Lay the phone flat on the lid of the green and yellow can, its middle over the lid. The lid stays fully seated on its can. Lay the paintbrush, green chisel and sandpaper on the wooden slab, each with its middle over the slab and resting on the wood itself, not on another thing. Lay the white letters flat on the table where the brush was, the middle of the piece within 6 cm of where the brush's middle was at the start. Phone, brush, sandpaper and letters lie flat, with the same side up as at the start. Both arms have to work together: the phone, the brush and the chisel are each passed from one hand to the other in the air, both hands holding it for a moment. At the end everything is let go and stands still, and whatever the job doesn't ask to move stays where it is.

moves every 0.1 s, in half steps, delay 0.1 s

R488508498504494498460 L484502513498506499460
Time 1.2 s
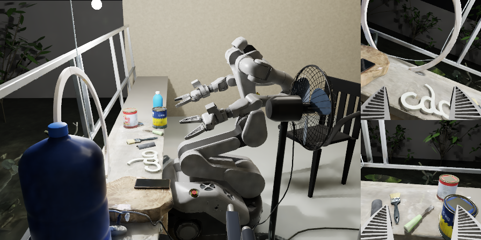C520 R490665784408539495493497600118e651619774 L500661651407535492480468592119e661621680

R477514496505486497460 L469506527497514497460
R465518491508480497460 L453506539494520498461e468566417
R458520488510478495479 L443504548494524498484e453576402
R459518486510478495489 L446508548491526498494
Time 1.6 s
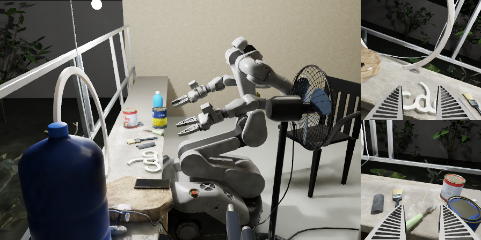C520 R486669784410542488483491598060e646628780 L494663657407537500488470595062e656629672

R458516488510478495500 L444504547491524498500
R458520488510476495500 L442506550493524496500
R457518489511476496500 L441504544493524496500
R458518491511478496500 L441502544491524498500
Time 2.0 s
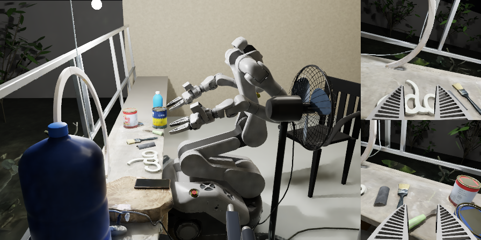C520 R478673782415548477467486593054e634640793 L483665666410541514504475597058e642644658

R458518491511476496500 L441502547491526498500
R461516493510476495500 L446502548493524496500
R463514494511476493500 L444502547491524498500
R461516493512476495500 L443500548490526497500e389512426
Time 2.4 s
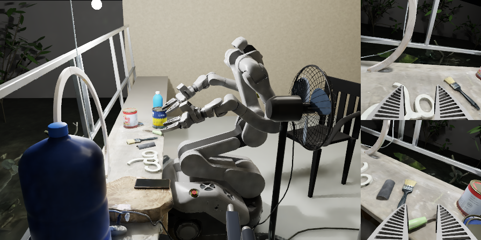C520 R471678780422553467451481585054e620646807 L472667676414544527520480596058e622653646

R464512496511478496500 L451502539490524497500e397502430
R463512494510476495500e423492566 L447500534487524497500
R460514495512472495500 L445500545488526495500
R466508497511478496500 L454496532490520497500
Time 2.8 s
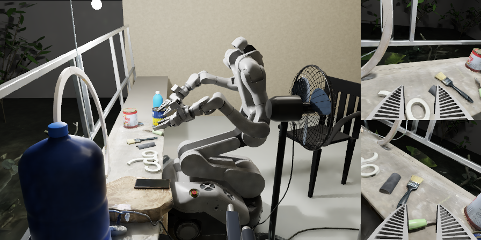C520 R464682779431559459436477574054e605646819 L462668686422549539536485592058e601653633

R465508494512474495500 L456494530487522494500e392464445
R461516493514468493500 L452496543484530491500e368438427
R467504501510480498500 L460492510487516497500
R467500501508480497500 L462486502487514497500
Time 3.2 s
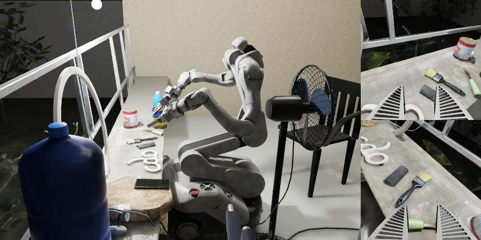C520 R458686778442566452423475559054e589641830 L455668695432556548552490585058e578645622

R470514492512470492500 L468492528484526491500e392406442
R455506504515466495500 L461482509478528492500e383382440
R451500505514464496500 L460470495477526493500
R449496507515466497500 L472466489481528494500
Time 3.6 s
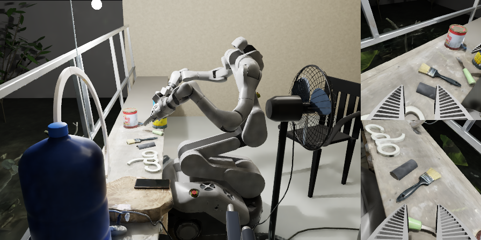C520 R454691777458574447410477538054e573636835 L451669701447567553567494574058e560628613

R447490510514466499500 L482466482484528494500
R446486511514466499500 L486470467487530497500e463362460
R444482510514466499500e393470480 L493470462490532499500e479374466
R446480504513466500500e397470473 L487468447493530505500
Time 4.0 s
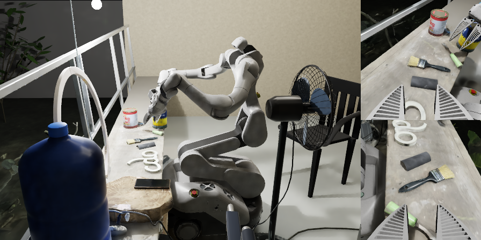C520 R450696777479581446402482511054e553631834 L453667701466575557583495556058e547605607

R441476510513468503500 L495478454498534506500
R452482501512466502500 L505490457499534504500
R463490494511464499500 L505496460499532507500
R456476502512466502500 L503498469500524506500
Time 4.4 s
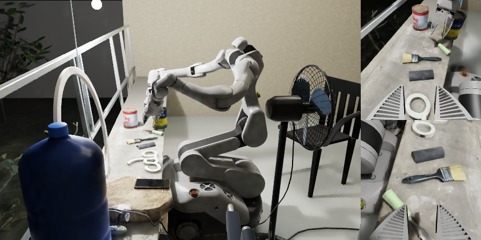C520 R446700778496587451402486483054e534625826 L454665693480576562594498533058e547593604

R449466504512466505500 L504500477500518503500
R455468501512466505500 L500500487500508503500
R460468497510464506500 L497498497
R473474495510464506500
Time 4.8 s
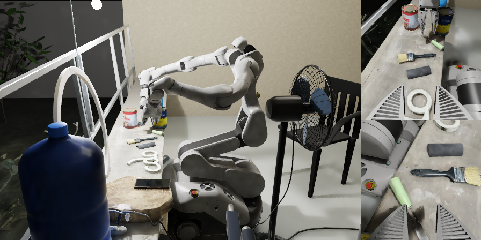C520 R444702780510591461409492458054e518613818 L455665689484575564597500524058e547592604

R480480493513464506500 Le497484500
R497490495515464507500 Le496480499
R510496495515462507500 L494490495
R526504501513470506500e503450537
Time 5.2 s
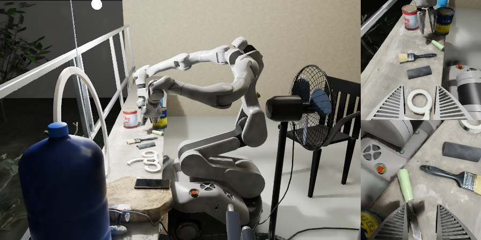C520 R443701780516595474423495436054e509606809 L454665689484575564597500524058e547590604

R526502501510480506500e510440550
R512490502508488506500 L502504501
R509492502506490505500
R510498503505492504500
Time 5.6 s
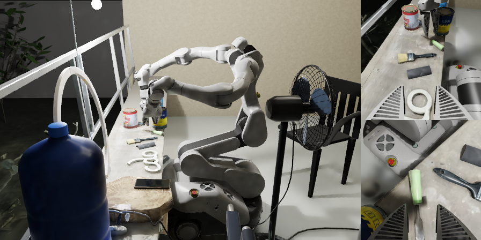C520 R449702781516597483433498425054e511597815 L455665689484575564597500524058e547589603

R507498504505494504500 Le497486500
R507500504505496504500e501468511 Le497484500
R506500502503496503500e499468507 L494492495
R498490493502496504500
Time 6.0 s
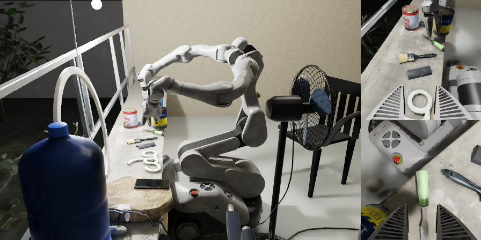C520 R452704782515598488437500423054e512593819 L454665689484575564597501524058e546588603

R504494493502496504500
R506498502 L504504501
L502502501
R497500503
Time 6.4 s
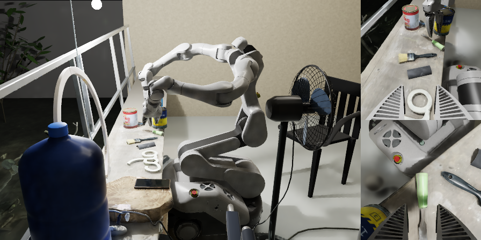C520 R453703781514598489438500421054e512590820 L455665689484575564597500524058e546588603

R497500503
R497500503
hold
hold
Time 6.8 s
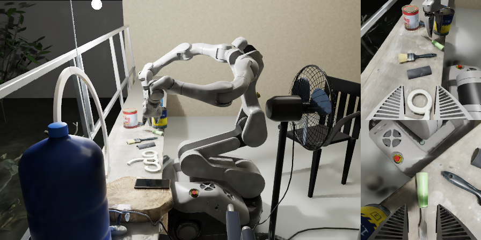C520 R453703781514598489438500421054e512590820 L455665689484575564597500524058e546587603

hold
R500512500500498500500
R500522497
R507538495
R508544494501496498500
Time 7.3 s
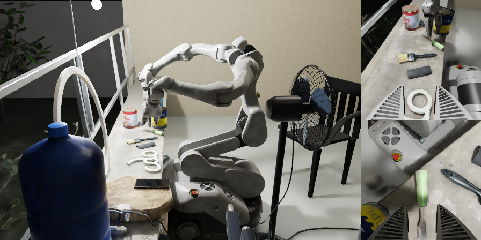C520 R452705781513599489439499421054e512591819 L455665689484575564597500524058e546587603

R508536497
R510530495
R507526495
R507524495
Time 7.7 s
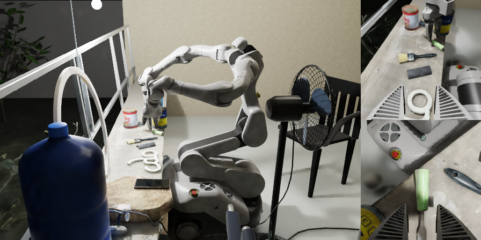C520 R452712781513599490440500420054e511595817 L455665689484575564597500524058e546587603

R507514495
R507512495
R505514497
R505514497
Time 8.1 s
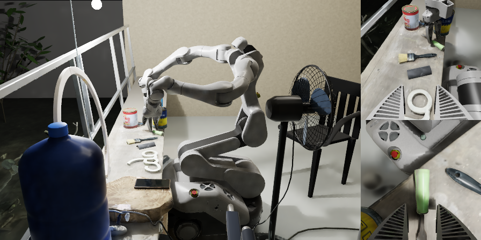C520 R453714781513599490440500420054e511596816 L455665689484575564597500524058e546587603

R505510497
R504510495
R503510497
R504510498
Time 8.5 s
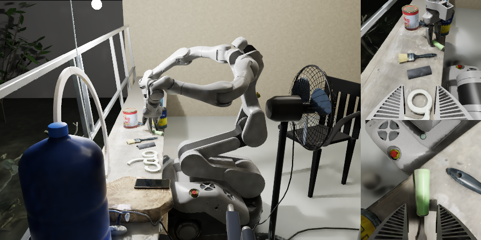C520 R453716781513599490440500420054e511597816 L455665689484575564597500524058e546587603

R505508497
R504506495498500499495
R504504495498500499495
R504502495498500499493
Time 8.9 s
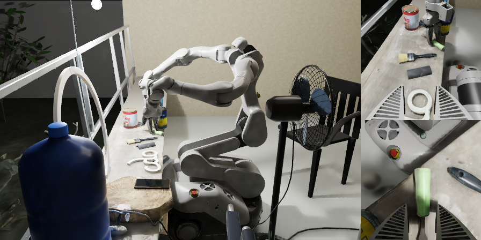C520 R453717781513599490440500420051e511598816 L455665689484575564597500524058e546587603

R504500495498500499493
R505502494498500499493
R504502495498500499493
R503500497498500499493
